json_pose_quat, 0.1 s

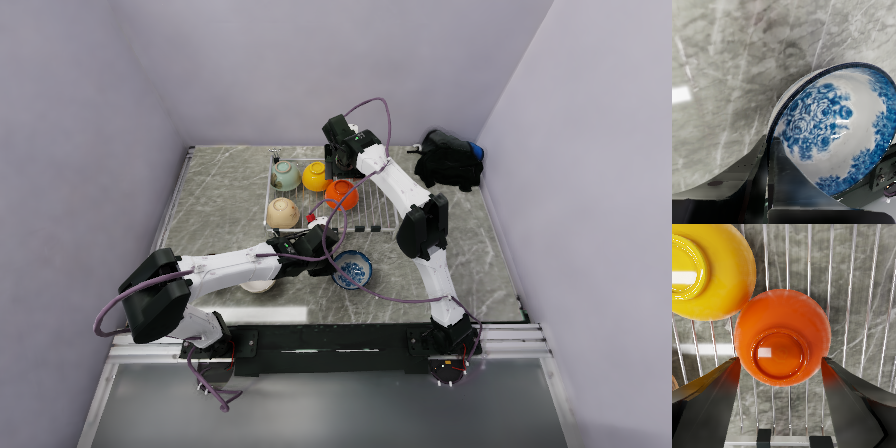R 474 -37 147, 56 2 -83, 3 -100 -1, 68. L 192 0 76, 41 -40 -82, -8 -91 40, 5. Camera -123 9 855, 51 -2 -86, -2 -100 2
{"right": {"position": [0.474, -0.037, 0.147], "rotation": [0.008, -0.957, -0.011, -0.291], "gripper": 0.068}, "left": {"position": [0.192, 0.000, 0.076], "rotation": [0.209, 0.954, 0.003, 0.215], "gripper": 0.005}}

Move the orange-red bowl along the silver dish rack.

{"right": {"position": [0.473, -0.037, 0.144], "rotation": [0.007, -0.957, -0.011, -0.288], "gripper": 0.069}, "left": {"position": [0.191, 0.003, 0.071], "rotation": [0.200, 0.956, -0.003, 0.216], "gripper": 0.000}}
